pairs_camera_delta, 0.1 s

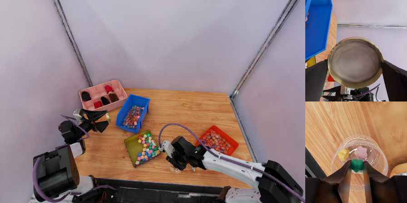R 125 338 770, -40 43 81, 47 -66 58, 21. L -251 83 766, 59 -60 55, 0 -67 -74, 85. Camera 849, 2 -66 -75

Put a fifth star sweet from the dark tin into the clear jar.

R: position x=+0 y=-3 z=+4 rotation rx=+0.5 ry=+0.2 rz=+2.4 grip=-21 | L: position x=+0 y=+0 z=+0 rotation rx=+0.1 ry=-0.1 rz=+0.0 grip=-13
